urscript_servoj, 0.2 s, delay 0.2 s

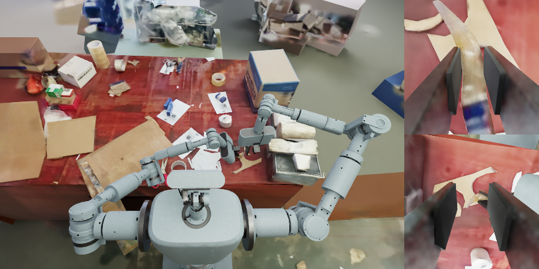R joints 32 56 -10 -102 112 91 -121, 384 -274 223, -1 -1 -100, -13 99 0, 31. L joints -143 -113 160 -72 -43 75 9, 438 -234 63, 2 -53 -85, -100 -2 -1, 22. Camera -180 -7 1188, 57 -2 -82, -2 -100 1
servoj([0.5566, 0.9837, -0.1745, -1.7775, 1.9573, 1.5860, -2.1147]) # right
rq_move(166) # right
servoj([-2.5033, -1.9745, 2.7877, -1.2619, -0.7585, 1.3117, 0.1545]) # left
rq_move(192) # left

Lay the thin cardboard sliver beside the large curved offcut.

servoj([-2.4811, -1.9743, 2.8070, -1.2502, -0.7378, 1.2966, 0.1439]) # left
rq_move(255) # left
